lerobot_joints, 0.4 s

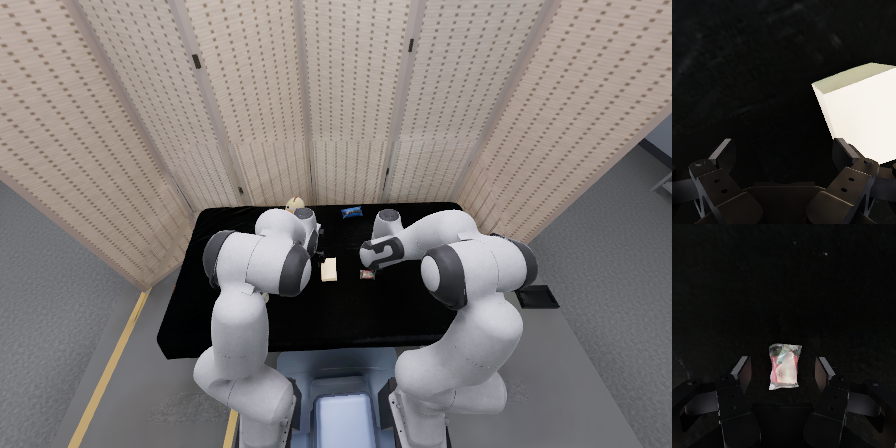R joints -12 13 22 -140 -11 151 67, 479 -159 91, 0 -1 -100, -100 6 0, 58. L joints -25 20 11 -132 -8 152 -34, 513 136 65, 0 0 -100, -31 -95 0, 85. Camera -120 33 1109, 63 -1 -78, -1 -100 1
{"right_j1.pos": -12.0, "right_j2.pos": 12.7, "right_j3.pos": 21.9, "right_j4.pos": -139.6, "right_j5.pos": -10.6, "right_j6.pos": 150.7, "right_j7.pos": 66.8, "right_grip.pos": 68, "left_j1.pos": -24.5, "left_j2.pos": 20.3, "left_j3.pos": 11.3, "left_j4.pos": -132.2, "left_j5.pos": -8.4, "left_j6.pos": 152.0, "left_j7.pos": -33.8, "left_grip.pos": 100}

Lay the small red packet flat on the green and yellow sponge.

{"right_j1.pos": -10.8, "right_j2.pos": 14.6, "right_j3.pos": 21.6, "right_j4.pos": -139.0, "right_j5.pos": -12.2, "right_j6.pos": 151.9, "right_j7.pos": 69.1, "right_grip.pos": 68, "left_j1.pos": -17.6, "left_j2.pos": 15.6, "left_j3.pos": 10.5, "left_j4.pos": -138.0, "left_j5.pos": -6.5, "left_j6.pos": 153.6, "left_j7.pos": -11.9, "left_grip.pos": 100}
